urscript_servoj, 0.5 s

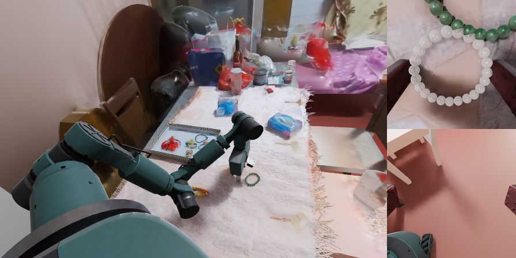R joints 68 -84 70 132 -19 -61 -157, 353 -413 39, 64 1 -77, -1 -100 -3, 86. L joints -125 -96 105 -91 -1 114 48, 580 366 14, 1 -1 -100, -91 -41 0, 61. Base. Head 52 42. Camera 189 40 668, 42 67 -62, 76 -63 -16
servoj([1.1903, -1.4635, 1.2153, 2.3024, -0.3402, -1.0657, -2.7360]) # right
rq_move(0) # right
servoj([-2.1751, -1.6741, 1.8401, -1.5846, -0.0232, 1.9911, 0.8446]) # left
rq_move(73) # left
set_base([0.000, 0.000, 0.0000])
set_head([0.9104, 0.7405])

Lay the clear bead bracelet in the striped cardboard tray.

servoj([-2.2372, -1.6746, 1.8331, -1.6521, -0.0343, 2.1231, 0.8447]) # left
rq_move(193) # left
set_base([0.000, 0.000, -0.0004])
set_head([0.9085, 0.7406])
